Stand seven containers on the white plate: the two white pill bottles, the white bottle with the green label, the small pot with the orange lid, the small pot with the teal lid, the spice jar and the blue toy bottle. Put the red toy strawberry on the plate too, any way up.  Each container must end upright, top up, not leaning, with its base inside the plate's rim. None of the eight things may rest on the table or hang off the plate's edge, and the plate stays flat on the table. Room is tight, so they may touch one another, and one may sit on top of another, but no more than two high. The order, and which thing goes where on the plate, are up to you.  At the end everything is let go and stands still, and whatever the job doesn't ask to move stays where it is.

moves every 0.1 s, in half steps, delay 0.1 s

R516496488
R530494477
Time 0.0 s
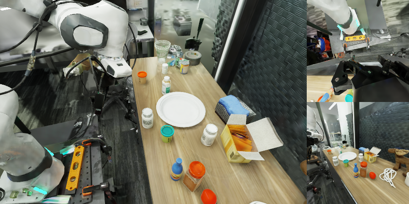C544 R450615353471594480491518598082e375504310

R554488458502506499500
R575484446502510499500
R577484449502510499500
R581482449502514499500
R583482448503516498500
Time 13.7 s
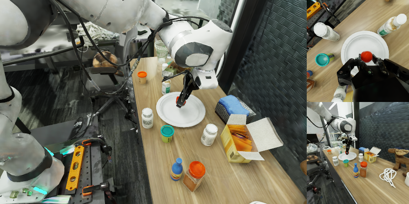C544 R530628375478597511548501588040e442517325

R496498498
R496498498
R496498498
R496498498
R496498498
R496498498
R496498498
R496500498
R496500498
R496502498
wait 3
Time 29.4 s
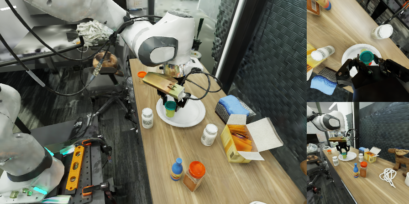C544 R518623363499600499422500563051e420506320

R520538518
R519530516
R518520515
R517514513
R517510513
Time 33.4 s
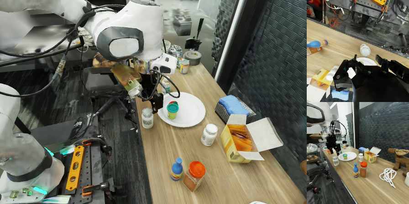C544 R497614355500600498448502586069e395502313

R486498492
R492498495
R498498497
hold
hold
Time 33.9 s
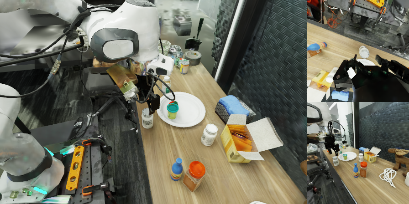C544 R494614354500600500448500586069e392502313

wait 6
R502502503
hold
hold
hold
R504500502
R504498502
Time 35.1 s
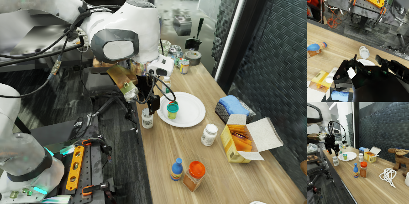C544 R494614354500600500448500585069e392502313

hold
hold
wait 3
R500520500
R501538502
R501548502
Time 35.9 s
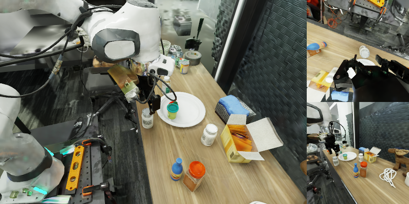C544 R495615354499600500448499585069e393502313

R500552500
R499538498
R497524499
R497510499
R497504499
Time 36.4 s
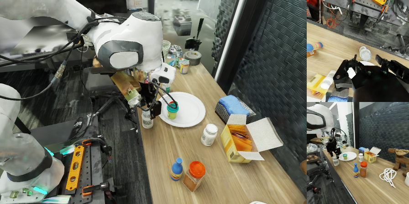C544 R495621354498600500448499585069e398502314

R496504498500500496460
R496506498500500496460
R496506498500500496460
R496504498498500497460
R496500498499500498460
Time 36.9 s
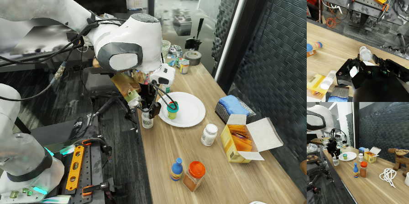C544 R495622354499600501448499586044e398502314

R496500498499500498460
R499482498499500498460
R502464499499500498460
R520436502
R535412504497502499490
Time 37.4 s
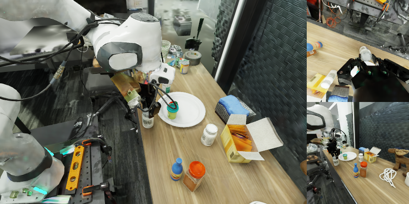C544 R496621355500600501448499585040e397502314

R565398507498504501490
R590396506497506502490
R611402505497508502490
R624414504496508505490
R632424506494510506490
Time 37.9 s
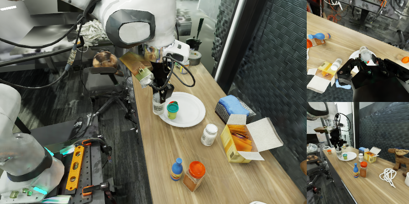C544 R508603358503600503449499586040e399502314

R636430509494510506490
R632460509492510507490
R625490509492510507490
R599510505494508506490
R568544501494506506490
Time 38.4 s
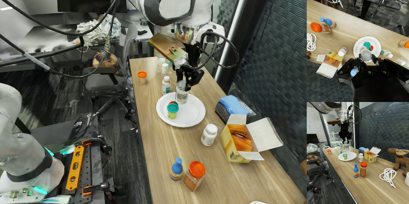C544 R529593361502600503453499588040e415504318

R541562494494506506490
R524568493493506504490
R518558491494506501490
R514548492495504499490
R511540491
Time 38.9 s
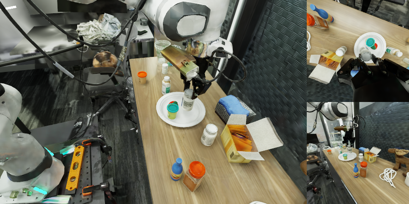C544 R535604362499600502454498589040e426508320

R505534490
R505530490
R503526489
R504520491
R504518491
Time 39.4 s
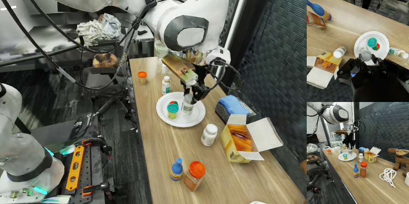C544 R535610362499600502454498589040e428509321

R505520490
R505522490
R504518491
R503514489
R503508489
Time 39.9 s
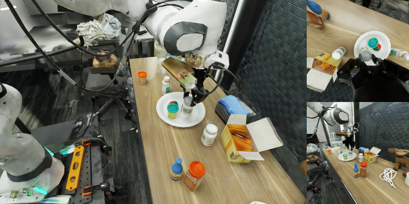C544 R535613362499600502454498589040e429509321

R504504491
R505502490
R505502490
R504502491
R501502495
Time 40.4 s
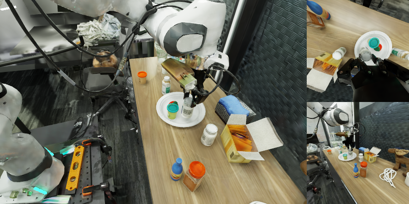C544 R536614361500600500455500589040e429509321

R501502497
hold
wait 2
R498510504
R494522509
R491530512
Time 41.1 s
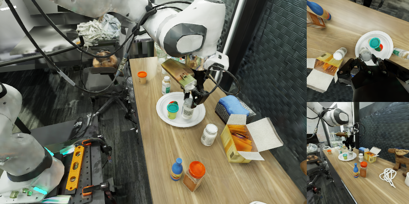C544 R536614360500600500456500590040e429510321

R489532513
R491530512
R495526510
R495516508
R497508507
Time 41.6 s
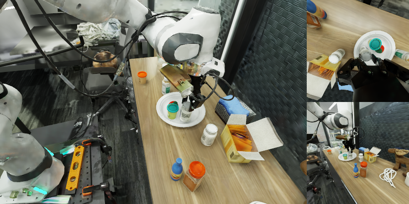C544 R535620361500600500456500590040e430510322

R497500507
R497498507
R497498507
R499498505
R498498504
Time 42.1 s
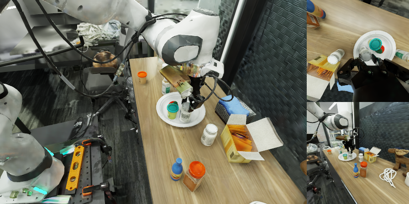C544 R535621362500600500456500590040e431510322

hold
R500500500500500500518
R500502500500500500518
R500502500500500500518
R500502500500500500512
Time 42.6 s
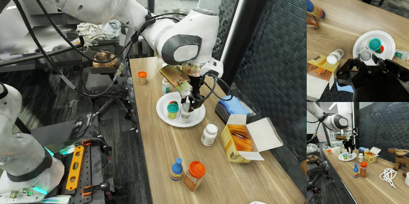C544 R534621362500600500455500590049e431510322

R498484501
R498466504
R489440521500502500500
R481418537501504502500
R466424560499506503500
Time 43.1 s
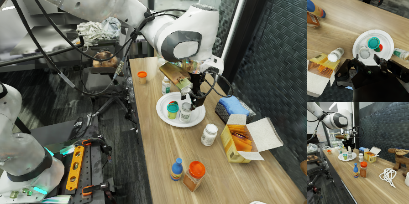C544 R535617364501600500456501590057e429510322

R458438574500508504500
R455458581500508504500
R454478582499508505500
R455492581499506505500
R457500580499506505500
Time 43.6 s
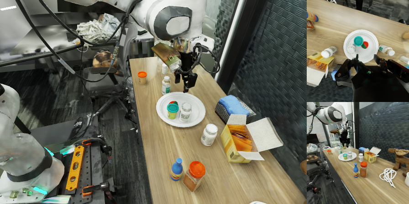C544 R528608379502600501460500592057e425508324

R460504580499506505500
R465508577499506505500
R471510571499504505500
R479510557498504504500
R487508548
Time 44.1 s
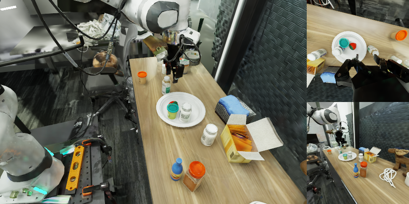C544 R520609394502600501463500593057e424509327

R492508540
R495506534
R497506530
R497504525
R500504519
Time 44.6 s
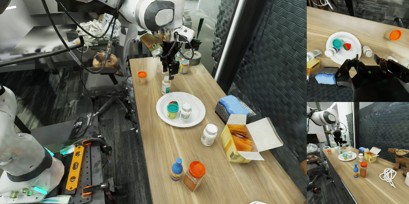C544 R517610401502600501464500593057e425509329

R500504519
R500504519
R498504520
R498504520
R499502514
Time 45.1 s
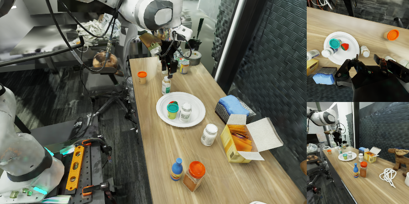C544 R516610404502600501464500593057e426510330

R502502508
R505502504
R505502504
R505502504
R504502502
hold
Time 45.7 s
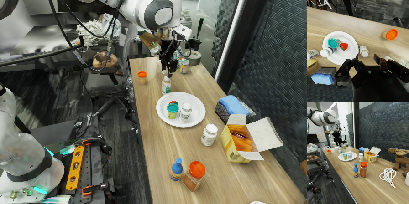C544 R516610405501600501464500593057e426510331

hold
hold
hold
hold
hold
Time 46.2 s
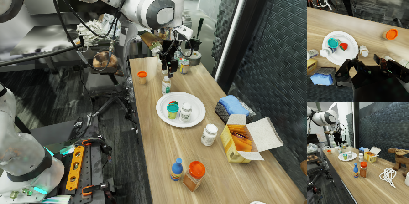C544 R516611406500600500464500593057e428511331

hold
R499516498
R502534499
R500544500
R501550502
R501538502
R501524502
R503512501
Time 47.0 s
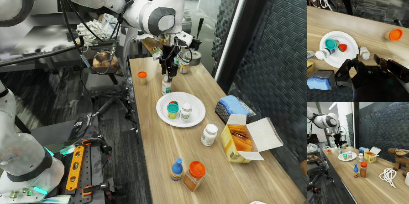C544 R516617405498600499463501593057e430512332

R503504501
R503506501502500496460
R499506498502500499460
R498506497502500499460
R498504497502500499460
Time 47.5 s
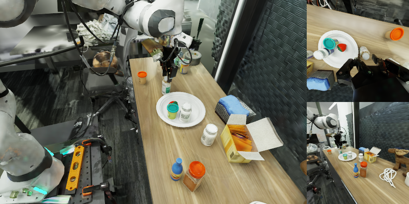C544 R516618406499600499463500593041e430513333

R499502498502500499463
R499502498502500499471
R498484497502500499473
R500468496502500499473
R500438493502504499473
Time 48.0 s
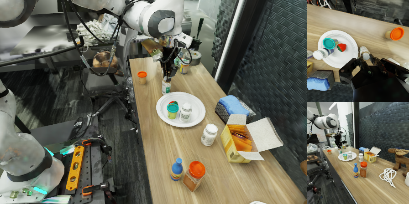C544 R516618406500600500463500593026e430512332

R502408492500506500490
R513388476501510502490
R524380462499514503490
R536424448500512504490
R539470444501510506490
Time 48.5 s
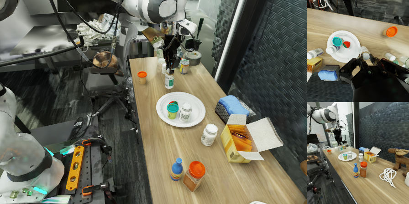C544 R520603402502600499468501595026e427510330

R535508450501508506490
R527520463502504508490
R519526477502500508490
R515524486503498505490
R512522493505496504490
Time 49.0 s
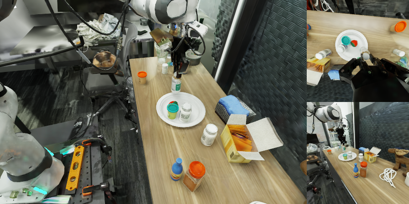C544 R526604393501600498473502596026e428510328

R511518496504496502490
R510516494505496501490
R508510498505496501490
R506512499504496502490
R504512500
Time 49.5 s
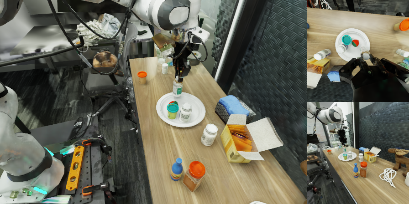C544 R528607391501600498473502596026e430511328

R504516500
R505512501
R504508500
R505502501
R504500500
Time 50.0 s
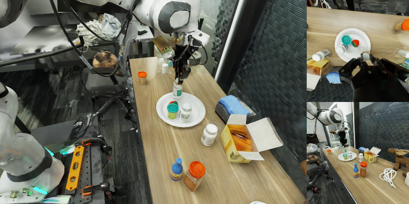C544 R528610391500600498473502596026e431512328

R504498502
R504498502
hold
R500498504
R500498504
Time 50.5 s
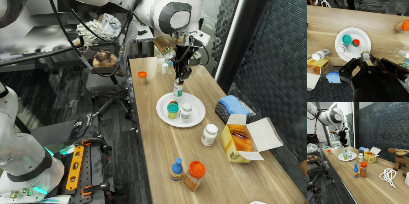C544 R529610390500600499472501596026e431512328

R500498504
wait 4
R498506497
R495512491
R494520487
R492528484
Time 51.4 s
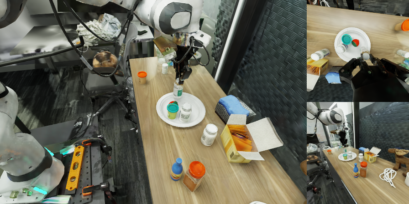C544 R529610391500600500472500596026e431512328

R491532485
R489534486
R490534487
R491532489
R492524491
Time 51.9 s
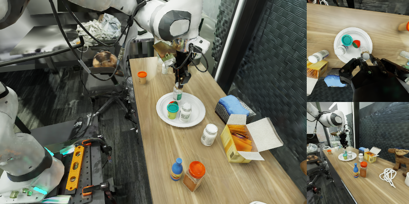C544 R528615389500600500472500596026e431512328

R493514492
R493508492
R493504492
R493504492
R493504492
R493504492
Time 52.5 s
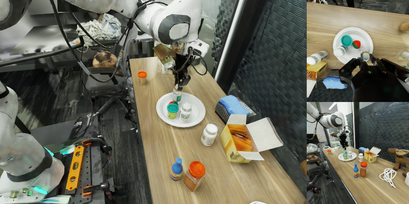C544 R528617389500600500472500596026e432512328

R496502493
R496500493500500500518
R497500495500500500518
R497500495500500500518
R496500498500500500511
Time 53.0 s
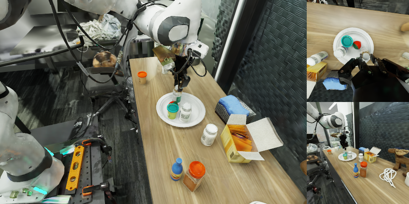C544 R528618388500600500472500596036e431512328

R496480498
R497462495
R493436474500504500500
R490416452501508502500
R484424428499512503500
